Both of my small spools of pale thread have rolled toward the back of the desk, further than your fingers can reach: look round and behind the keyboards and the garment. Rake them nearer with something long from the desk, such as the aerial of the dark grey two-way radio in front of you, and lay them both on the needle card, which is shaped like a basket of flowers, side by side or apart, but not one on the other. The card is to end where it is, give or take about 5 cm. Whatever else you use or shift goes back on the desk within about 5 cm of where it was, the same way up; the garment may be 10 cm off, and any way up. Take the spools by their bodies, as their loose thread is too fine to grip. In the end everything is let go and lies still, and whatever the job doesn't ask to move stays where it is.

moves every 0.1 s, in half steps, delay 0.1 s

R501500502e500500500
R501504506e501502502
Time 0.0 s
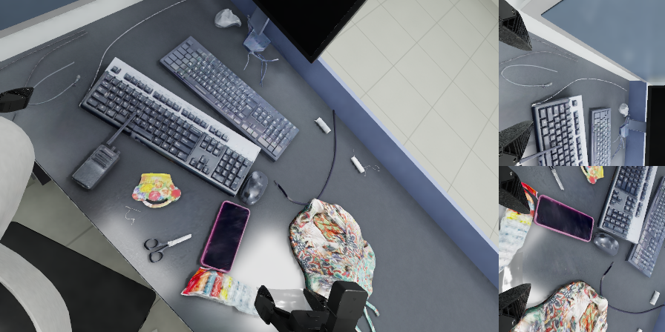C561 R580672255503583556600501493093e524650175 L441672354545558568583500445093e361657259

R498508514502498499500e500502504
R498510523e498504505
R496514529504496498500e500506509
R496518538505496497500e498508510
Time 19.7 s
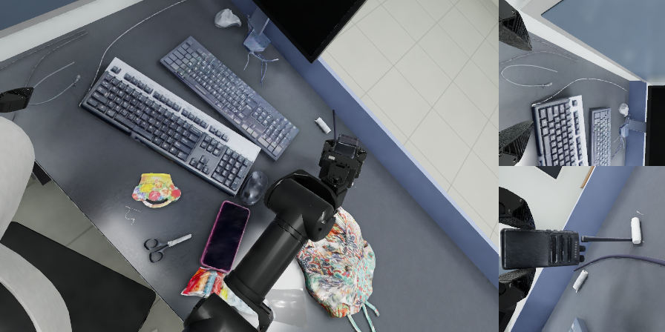C561 R634673346555542572418542538052e540654237 L441672354545558568583500445092e361657259

R489500481
R491500482
R490500485
R491500487
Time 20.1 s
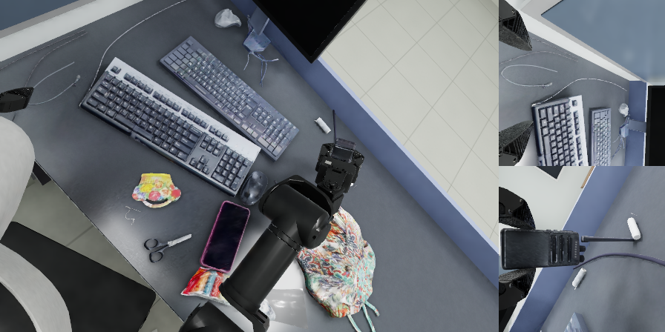C561 R631673342555542572418542538052e539656234 L441672354545558568583500445092e361657259

R494500487
R497500488
R497500488
R496500491
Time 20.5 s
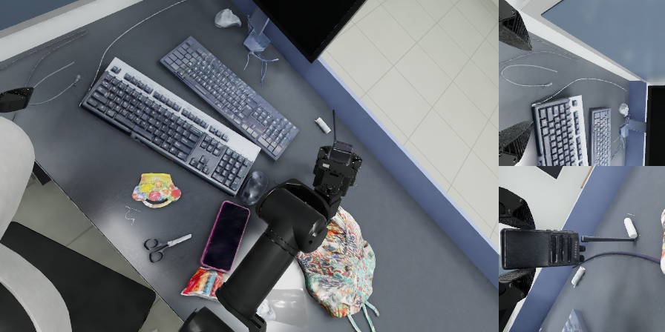C561 R629673340555542572418542538052e538657232 L441672354545558568583500445092e361657259

R496500491
R496500491
R497498490
R498500492
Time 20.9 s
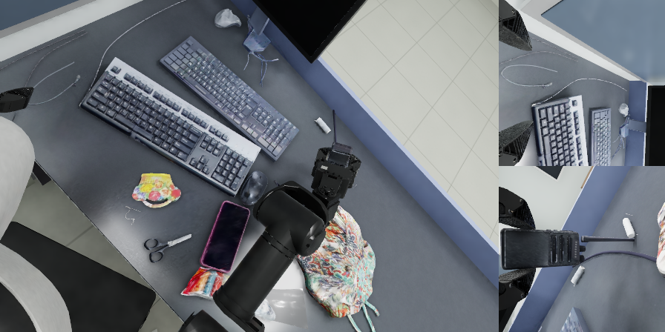C561 R628672339555542572418542538052e537658231 L441672354545558568583500445092e361657259

R499500494
R499500494
R498500492
R498500492
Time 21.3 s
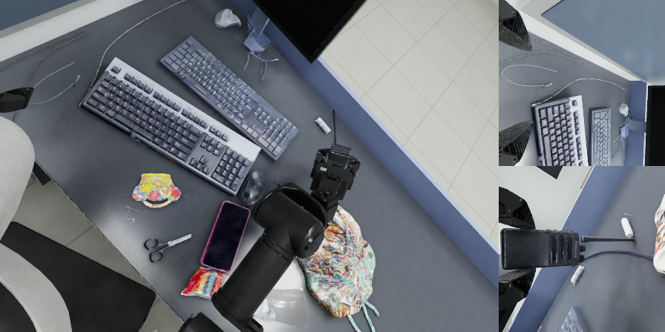C561 R628672338555542572418542538052e536658230 L441672354545558568583500445092e361657259

R496500493
R497500495
R499500494
R499500494
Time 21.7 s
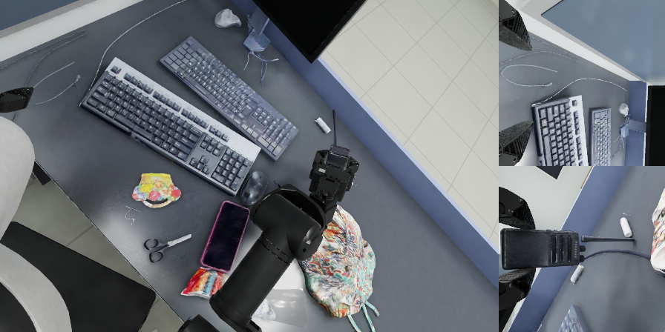C561 R627673337555542572418542538052e535659229 L441672354545558568583500445092e361657259

R498498492
R498498492
R500500496
hold
